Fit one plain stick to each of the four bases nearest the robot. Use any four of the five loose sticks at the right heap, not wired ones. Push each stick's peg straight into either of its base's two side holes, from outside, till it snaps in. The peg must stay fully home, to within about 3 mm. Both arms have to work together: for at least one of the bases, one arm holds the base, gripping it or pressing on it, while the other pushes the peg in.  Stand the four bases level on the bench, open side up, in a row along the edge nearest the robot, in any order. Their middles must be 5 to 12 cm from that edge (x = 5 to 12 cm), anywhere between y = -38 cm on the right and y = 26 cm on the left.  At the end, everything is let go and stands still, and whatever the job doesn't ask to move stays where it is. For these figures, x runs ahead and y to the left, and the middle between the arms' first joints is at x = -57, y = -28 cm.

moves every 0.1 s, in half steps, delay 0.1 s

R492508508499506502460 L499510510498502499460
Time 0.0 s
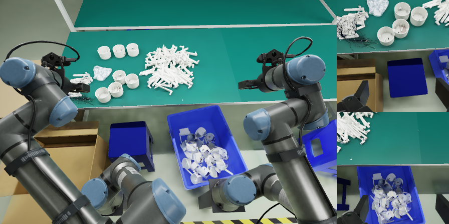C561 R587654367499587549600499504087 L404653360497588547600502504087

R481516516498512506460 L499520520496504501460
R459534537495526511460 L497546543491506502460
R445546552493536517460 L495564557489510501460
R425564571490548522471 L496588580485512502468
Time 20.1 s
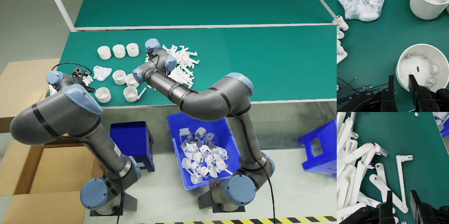C561 R491736440517598503468509406026 L377737421518589542596493473022

R490542497492488475500 L504524509500490500500
R496558499493488473500 L506534510500490500500
R504576499494490476500 L507544514500490500500
R511580499495492480500 L508546517500492500500
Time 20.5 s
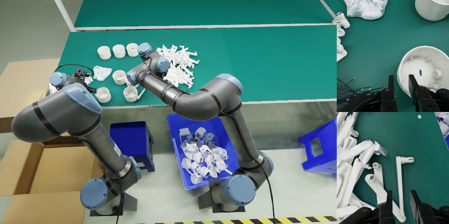C561 R490745440532595501476509403026 L378742423515589543598494479022

R517570498496496491500 L508542519
R519558499 L507536514
R515536500 L504524509
R510522501 L500516506
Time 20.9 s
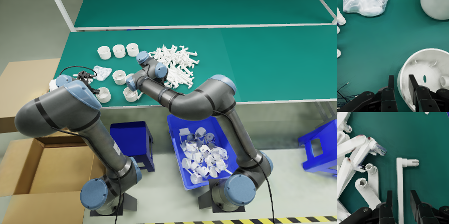C561 R493755440536593501478509403026 L379749426514589543598493481022

R506512500 L499506504
R504508499 L499504504
R504504499
R502504499
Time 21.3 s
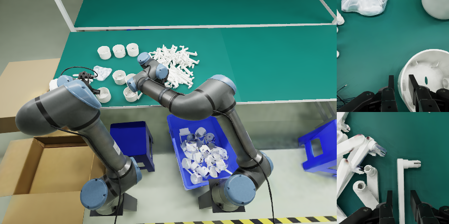C561 R493756439536593501478509403026 L379749427514589543598493481022

R502504499
R502504501
hold
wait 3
R500498500500500500474 L500498500500500500478
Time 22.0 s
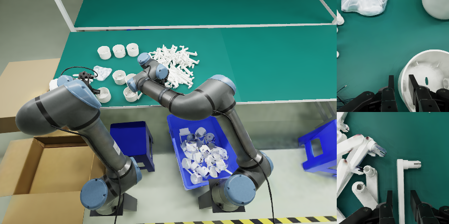C561 R493757439536593500478509403026 L379750427514589543598493481021

R500498500500500500474 L500498500500500500478
R500498500500500500475 L500498500500500500480
R500498500500500500492 L500498500500500500493
R500494500500500500493 L500496500500502500493
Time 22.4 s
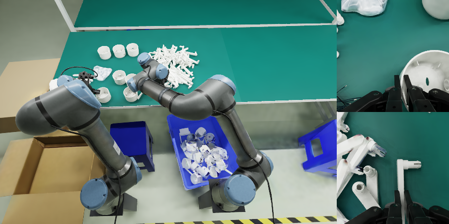C561 R493756439536593500478509403007 L379750427514589543598493481007

R500488500500500500493 L500492500500504500493
R499470489502504501493 L502486507500520500493
R495454480503508503493 L505484514500536500493
R487442447506522508493 L510484523502566501493
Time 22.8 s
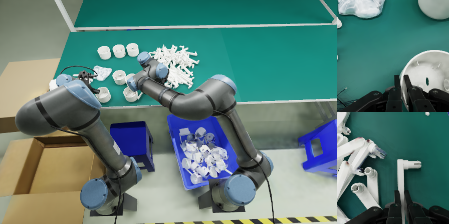C561 R493752438536593500476509403007 L380747428519589541595494470007

R479442422507534512493 L514490526500584500493
R463452397510554517493 L520496528500598500493
R448464391513568522493 L524500527500598500493
R423480399512584526493 L526508519501584498493
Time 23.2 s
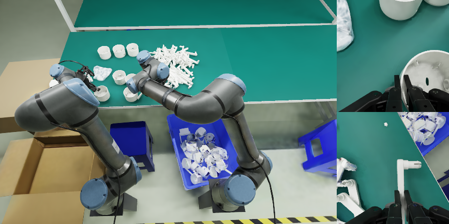C561 R488744422526597497448511416007 L383746433538589525564494423007

R409488414509590527493 L521512514501566498493
R391500436505598526493 L514516504500538500493
R382506444502602525493 L508516502500522500493
R376508451493606525493 L502512499500506500493
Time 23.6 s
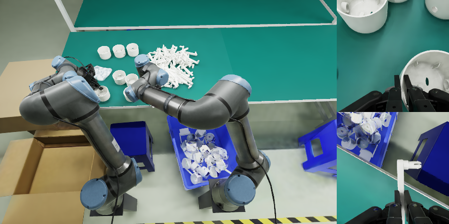C561 R469743409505600492408502462007 L386748434544589512538494408007

R377514449488606524493 L500508500
R377514449482606522493
R377514449478606521493
R379516458472602520493
